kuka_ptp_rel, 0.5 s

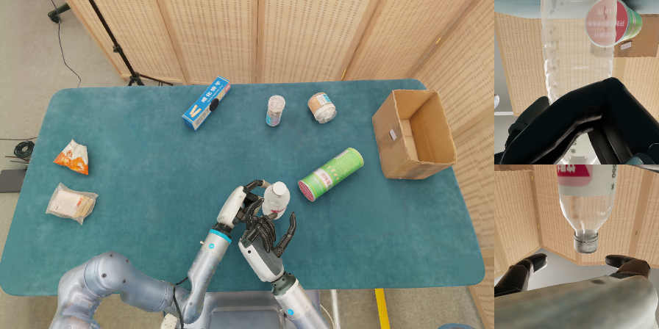R joints 18 -111 9 -102 -102 67 -166, 346 -69 228, 90 -44 8, 44 90 1, 64, tips 0 88 128, -9 139 142, -18 81 92, -32 81 77, -46 84 65. L joints -69 -115 4 -79 38 86 -38, 390 -67 118, 8 -99 7, 100 8 0, 58, tips 7 86 128, 23 137 148, 26 73 91, 37 79 72, 53 79 64. Camera 221 -15 798, 37 2 -93, 1 -100 -1

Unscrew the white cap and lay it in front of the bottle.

R: PTP_REL {A1 -0.04, A2 0.34, A3 -0.03, A4 -0.18, A5 -0.04, A6 0.11, A7 0.31}
L: PTP_REL {A1 0.03, A2 0.05, A3 0.00, A4 -0.03, A5 0.00, A6 0.00, A7 0.00}
L: GRIP(14.0)
